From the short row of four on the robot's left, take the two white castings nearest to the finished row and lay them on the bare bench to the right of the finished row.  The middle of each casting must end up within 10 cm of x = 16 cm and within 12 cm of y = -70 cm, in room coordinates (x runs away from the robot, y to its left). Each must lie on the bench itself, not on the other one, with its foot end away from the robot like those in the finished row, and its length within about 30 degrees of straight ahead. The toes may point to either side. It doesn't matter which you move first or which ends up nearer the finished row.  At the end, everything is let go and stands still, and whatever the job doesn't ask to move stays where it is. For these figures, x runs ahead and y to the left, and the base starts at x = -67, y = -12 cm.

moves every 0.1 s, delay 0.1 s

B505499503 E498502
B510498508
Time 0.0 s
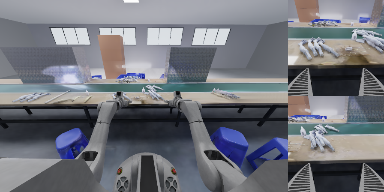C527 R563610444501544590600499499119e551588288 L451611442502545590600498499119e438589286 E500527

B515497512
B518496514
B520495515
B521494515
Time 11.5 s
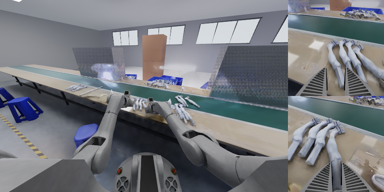C528 R506644442483561577598500522021e540584296 L466625442507558581600500491042e441588295 E500527

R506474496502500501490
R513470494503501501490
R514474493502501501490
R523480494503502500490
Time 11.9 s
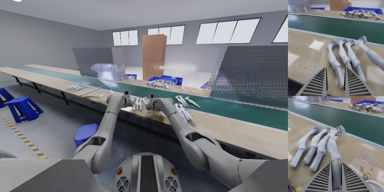C528 R508631441481558579597501523021e543587293 L466625442507558581600500491042e441588295 E500527

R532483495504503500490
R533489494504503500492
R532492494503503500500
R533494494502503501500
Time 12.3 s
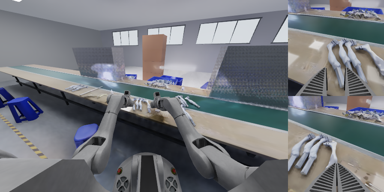C528 R521624440485553583598500518000e547590290 L466625442507558581600500491042e441588295 E500527

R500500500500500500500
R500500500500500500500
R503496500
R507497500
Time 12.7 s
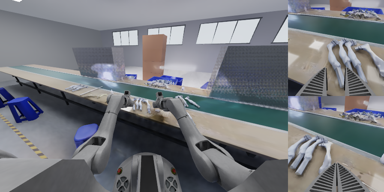C528 R525623440486552584599500517000e549592289 L466625442507558581600500491042e441588295 E500527

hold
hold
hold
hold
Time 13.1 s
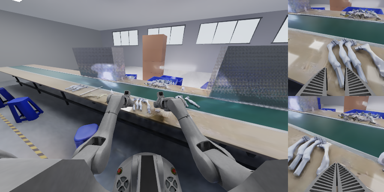C528 R525623440486552584599500517000e549592289 L466625442507558581600500491042e441588295 E500527

hold
R487505504497506499540
R477509508495511499540
R475504506496507500540
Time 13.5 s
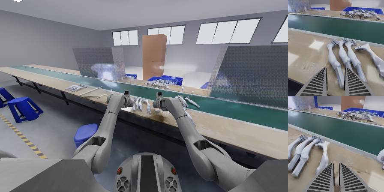C528 R523625440491554583599499511023e545590290 L466625442507558581600500491042e441588295 E500527

R481503506497505501527
R488507507497506500517
R487508506498506500507
R490505506499505500500
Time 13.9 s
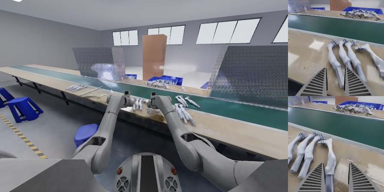C528 R514629442498559581600500502061e534583294 L466625442507558581600500491042e441588295 E500527

R493504505499505500500e496490509
R497502504499504500500e502493509
R501501504
R501502504500502499500
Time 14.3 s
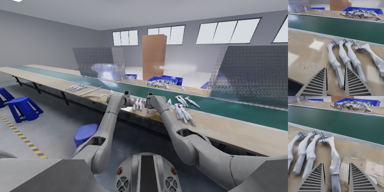C528 R512631443501561580600501498061e532580296 L466625442507558581600500491042e441588295 E500527

R498503503499502500500
R497503503499502500500
R499502503e503496506
R500501502500502500500e506498506
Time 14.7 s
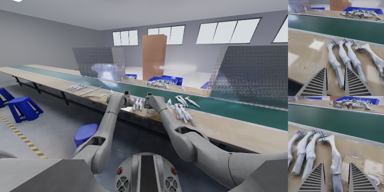C528 R509633443502562579600501497061e531578297 L466625442507558581600500491043e441588295 E500527

R505499503
R505499503
R503499502
R502499501
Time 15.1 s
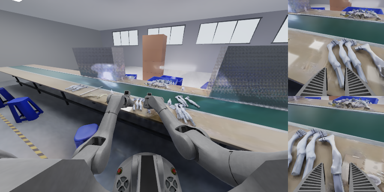C528 R510634444503562579600501495061e532578298 L466625442507558581600500491042e441588295 E500527

R502498501
R502498501
R501499501
hold
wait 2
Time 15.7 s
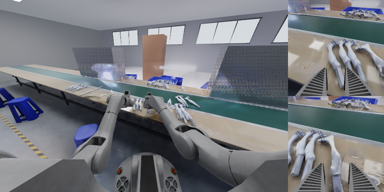C528 R511633444504562579600501495061e532577299 L466625442507558581600500491043e441588295 E500527

R500508507500500500491
R500516513500500500491
R497513513500499500495
R494508512
R494507511
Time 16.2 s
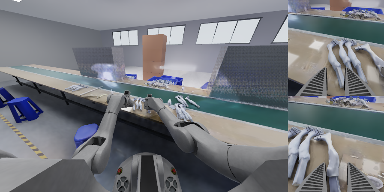C528 R512639448506562578600499493052e532574302 L466625442507558581600500491042e441588295 E500527

R494507509
R494505507
R493503506e503493508
R493503506e503492508
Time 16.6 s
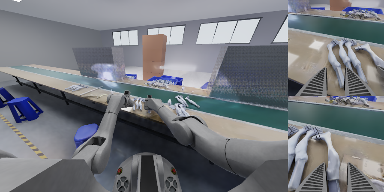C528 R510642450504562578600500495052e531569306 L466625442507558581600500491042e441588295 E500527

R503503508
R501503506
R493502505
R492501505
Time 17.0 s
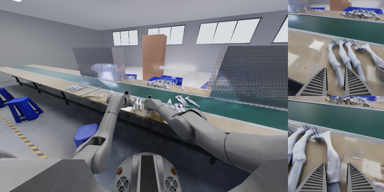C528 R513644453506562578600499493052e531565308 L466625442507558581600500491043e441588295 E500527

R492499504500498501460
R493498503501498501460
R493499501500498501467e502503499
R494500500500499501467
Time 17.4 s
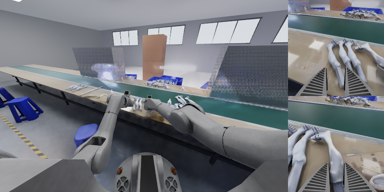C528 R510644453504562579600500495034e529561310 L466625442507558581600500491043e441588295 E500527

R503499502500500501467
hold
R500502499e498500499
R499502499e497498499
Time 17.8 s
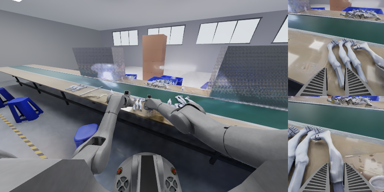C528 R513643454505561579600500494034e530562310 L466625442507558581600500491043e441588295 E500527

R494503498
R497499501
hold
hold
